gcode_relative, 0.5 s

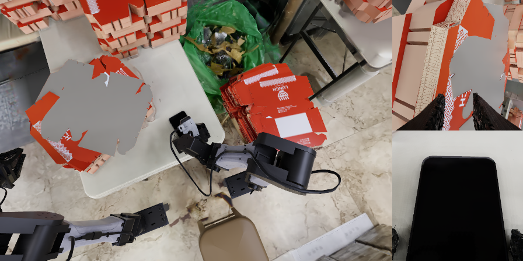R 266 -49 169, 73 15 -66, 20 -98 0, 93. L 330 470 341, 72 -39 -58, 43 -41 81, 26. Camera 42 -11 984, 25 -9 -96, -34 -94 0

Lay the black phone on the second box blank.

T1 G91 G1 X0.0 Y0.0 Z0.0 A0.0 B0.0 C0.0 S93.8
T2 G91 G1 X0.5 Y-0.5 Z-1.8 A-0.4 B0.2 C-0.1 S26.4
